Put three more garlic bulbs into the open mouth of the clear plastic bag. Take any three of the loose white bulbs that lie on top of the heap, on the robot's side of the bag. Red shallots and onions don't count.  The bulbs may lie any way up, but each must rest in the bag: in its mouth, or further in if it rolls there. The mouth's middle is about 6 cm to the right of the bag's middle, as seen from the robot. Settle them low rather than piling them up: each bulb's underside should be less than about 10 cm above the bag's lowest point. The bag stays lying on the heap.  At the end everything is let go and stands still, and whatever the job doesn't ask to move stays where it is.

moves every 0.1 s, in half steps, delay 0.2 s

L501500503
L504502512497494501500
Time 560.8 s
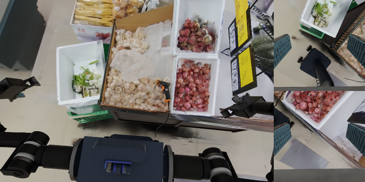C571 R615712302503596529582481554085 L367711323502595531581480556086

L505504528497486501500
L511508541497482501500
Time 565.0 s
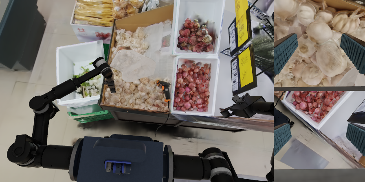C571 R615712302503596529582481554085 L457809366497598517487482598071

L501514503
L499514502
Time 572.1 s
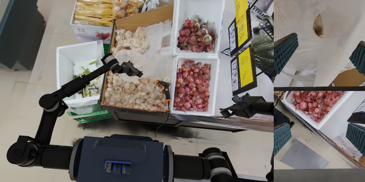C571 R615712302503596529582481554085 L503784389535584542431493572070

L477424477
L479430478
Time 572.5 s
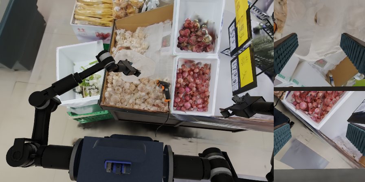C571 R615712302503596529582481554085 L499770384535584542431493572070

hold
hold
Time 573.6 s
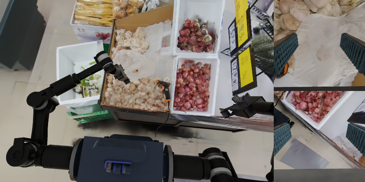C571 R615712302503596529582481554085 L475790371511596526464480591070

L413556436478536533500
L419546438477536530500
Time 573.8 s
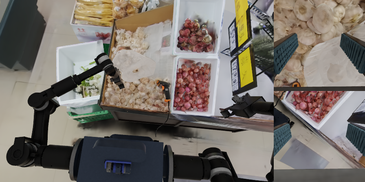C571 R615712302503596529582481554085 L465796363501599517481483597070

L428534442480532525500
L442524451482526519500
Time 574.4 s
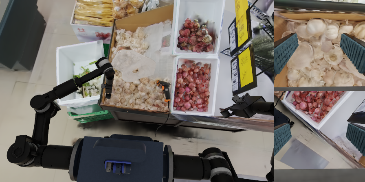C571 R615712302503596529582481554085 L449804350483599502508499600070

hold
hold
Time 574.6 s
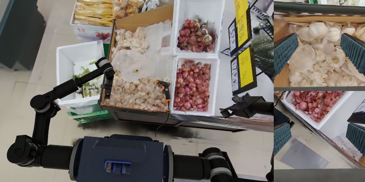C571 R615712302503596529582481554085 L448804350483598502508499600070

hold
L497512501
L494524501
L493528500
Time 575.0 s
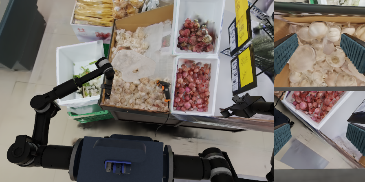C571 R615712302503596529582481554085 L448805350482598502508499600070

L493528500
L496520499
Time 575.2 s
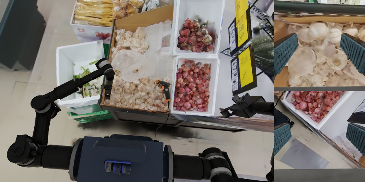C571 R615712302503596529582481554085 L448808350482598502509499600070

L496514499
L496514499
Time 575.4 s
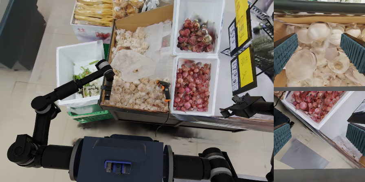C571 R615712302503596529582481554085 L447811350482598502509499600070

L497514501
L497514501
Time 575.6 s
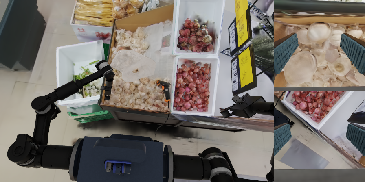C571 R615712302503596529582481554085 L447812350482598502509499600070

L497514501
L498514499
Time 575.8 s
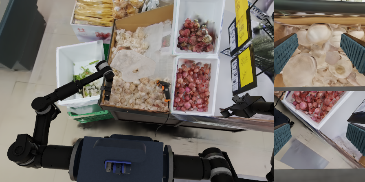C571 R615712302503596529582481554085 L446814350482598502509499600070

L497514501
L497512501
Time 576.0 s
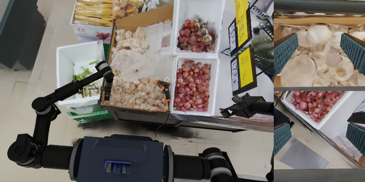C571 R615712302503596529582481554085 L446815350482598502508499600070

L500510500
L500508500
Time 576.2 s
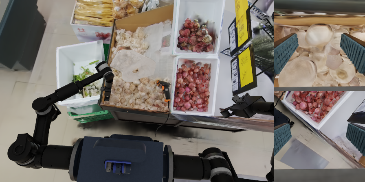C571 R615712302503596529582481554085 L446816350482598502508499600070

L499508502
L497510501
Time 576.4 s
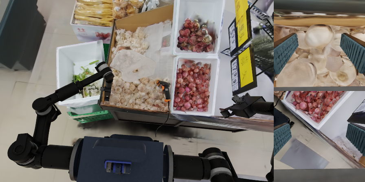C571 R615712302503596529582481554085 L445817350482598502508499600070

L498510499
L500504500498500499495
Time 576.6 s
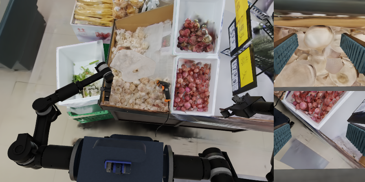C571 R615712302503596529582481554085 L445819350482598502508499600070

L500500500498500499495
L500500500500498500495
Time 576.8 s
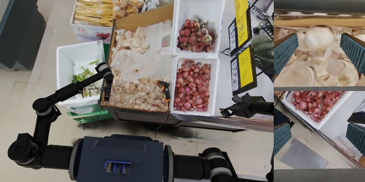C571 R615712302503596529582481554085 L445819350482598502508500600070

L500500500500500500492
L500500500500500500492
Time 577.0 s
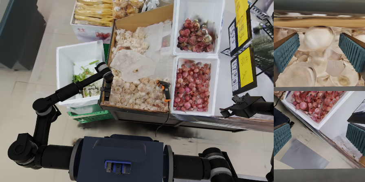C571 R615712302503596529582481554085 L445819350483598502508500600064

L500500500500500500492
L500500500500500500492
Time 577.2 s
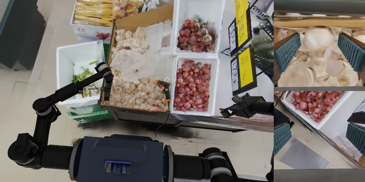C571 R615712302503596529582481554085 L445819350483598501508500600056

L500500500500500500492
L500500500500500500492
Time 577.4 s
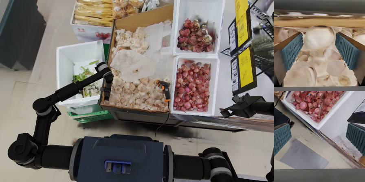C571 R615712302503596529582481554085 L445819350483598501508500600054

L500500500500500500495
L500500500501500498495
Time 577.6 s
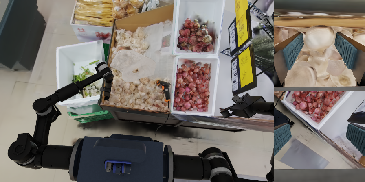C571 R615712302503596529582481554085 L445819350483598501508500600054

L504482501500500500506
L506464502
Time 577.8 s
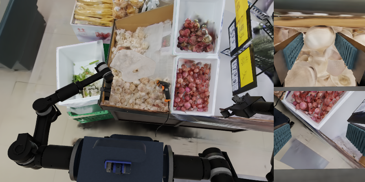C571 R615712302503596529582481554085 L445819350483599502508500600054

L513440499
L516422498
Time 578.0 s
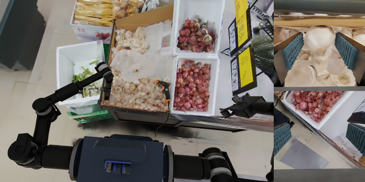C571 R615712302503596529582481554085 L446814350482598501508500600054

L517430504505488489500
L517442507512476479500
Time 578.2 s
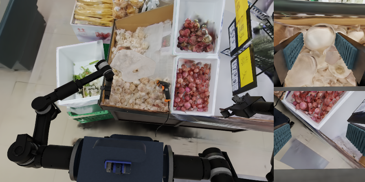C571 R615712302503596529582481554085 L447808350482598501508500600054

L519442515511476476500
L525440524511476476500
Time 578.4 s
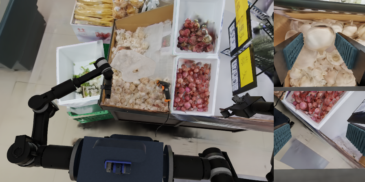C571 R615712302503596529582481554085 L450800350492600505497495600054

L532436531511474476500
L537432537511476476500
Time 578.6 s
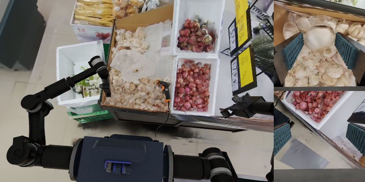C571 R615712302503596529582481554085 L454793353501600509486492599054

L545426547511476476500
L551424554511476476500
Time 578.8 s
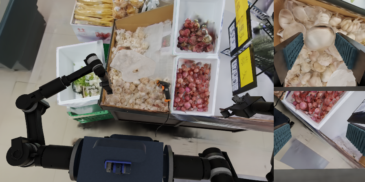C571 R615712302503596529582481554085 L457787356507599512479490597054

L530456530506486487500
L506490506
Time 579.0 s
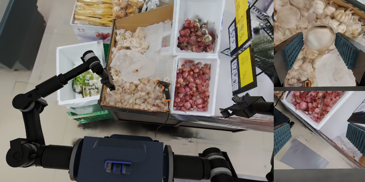C571 R615712302503596529582481554085 L463779362514597517469488594054

hold
hold
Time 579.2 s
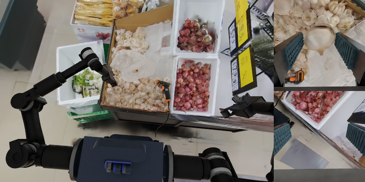C571 R615712302503596529582481554085 L463777364515597519467487593054

hold
L513500509502498497500
L548504540507488490500
L590506571510476482500
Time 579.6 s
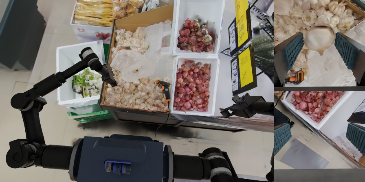C571 R615712302503596529582481554085 L466777366517596520464487592054

L623506586514472476500
L640504590517470471500
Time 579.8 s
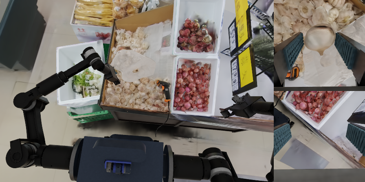C571 R615712302503596529582481554085 L477778375522594527453486587054

L641500581516470470500
L629496563512476472500
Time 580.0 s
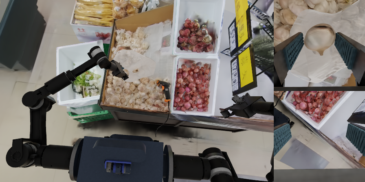C571 R615712302503596529582481554085 L492778385529589536441487580054

L603494543508482477500
L562496523505490486500
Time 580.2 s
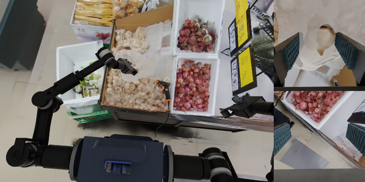C571 R615712302503596529582481554085 L502777391533585541434490575054

L524498507503498495500
L504500501
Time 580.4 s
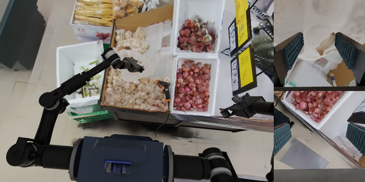C571 R615712302503596529582481554085 L510777394536582544431492572054

hold
hold
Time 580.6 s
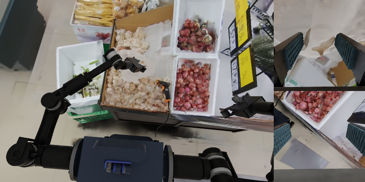C571 R615712302503596529582481554085 L510777394537582545431492572054

hold
L502512501
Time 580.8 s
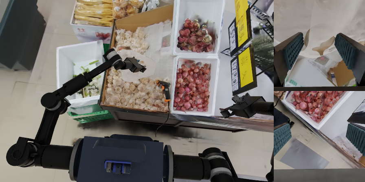C571 R615712302503596529582481554085 L510777394537582545431492572054

L502524504
L502528504
L503522502
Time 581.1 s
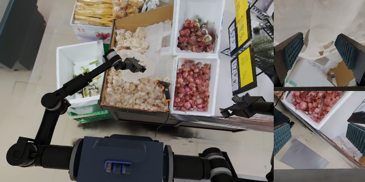C571 R615712302503596529582481554085 L510780395537581545430492571054

L505522503
L505526503
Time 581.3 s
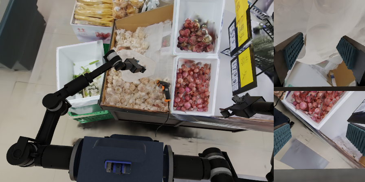C571 R615712302503596529582481554085 L510782395537582545430492571054

L505526503498498499500
L503522502
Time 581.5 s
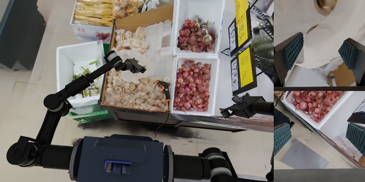C571 R615712302503596529582481554085 L511785396537582545430492571054

L502516501
L501514503
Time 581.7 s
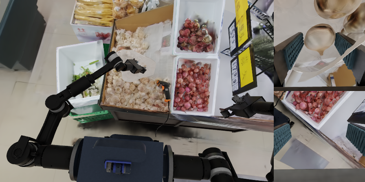C571 R615712302503596529582481554085 L511787396537582545430493571054

L502508501500500500516
L501502498500502500516
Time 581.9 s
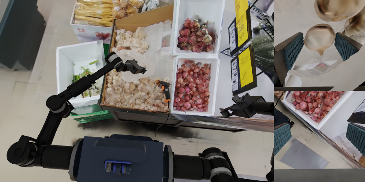C571 R615712302503596529582481554085 L511788396537582545430493571054

L501500498500502500513
hold
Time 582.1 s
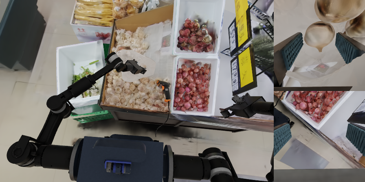C571 R615712302503596529582481554085 L512789396537582545430493571065

hold
hold
